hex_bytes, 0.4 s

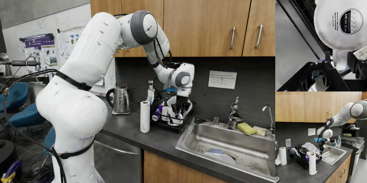R 268 386 856, -6 99 10, 92 2 39, 37. Camera 516, 0 25 97, 100 1 0

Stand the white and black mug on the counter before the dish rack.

7F67F98358057F4814972
